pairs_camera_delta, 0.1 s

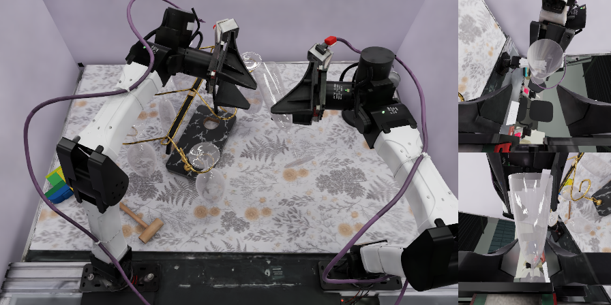R 99 -86 704, -98 -7 18, 16 21 97, 45. L 39 -125 723, 97 26 3, 11 -30 -95, 91. Camera 940, -2 -52 -85

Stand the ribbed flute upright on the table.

R: position x=+0 y=+0 z=+0 grip=-6 | L: position x=+25 y=-13 z=-10 rotation rx=+2.1 ry=-0.7 rz=-4.3 grip=-13
